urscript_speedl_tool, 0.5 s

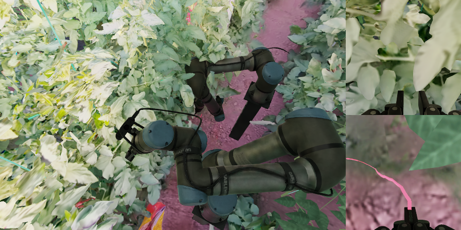R 179 1556 916, -19 98 9, 58 4 82, 1. L -157 776 308, -40 88 25, 50 -2 87, 22. Camera 1715, 0 86 50, 100 0 0

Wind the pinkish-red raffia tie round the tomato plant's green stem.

speedl(in_tool([0.059, -0.143, -0.183, -0.02, 0.07, -0.30]), a=5) # right
rq_move(255) # right
speedl(in_tool([0.000, 0.000, 0.000, 0.00, 0.00, 0.00]), a=5) # left
rq_move(192) # left
